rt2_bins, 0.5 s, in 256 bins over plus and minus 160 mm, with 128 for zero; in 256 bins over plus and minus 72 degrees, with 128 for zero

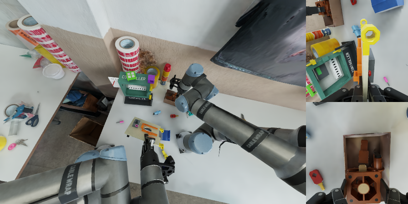R 353 -289 107, 0 -2 -100, 87 -49 1, 60. L 81 1 245, 72 1 -69, -64 41 -66, 8. Camera 69 6 762, 37 -13 -92, -15 -99 7

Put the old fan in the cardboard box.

0 138 145 123 122 131 128 195 128 128 128 128 128 128 255
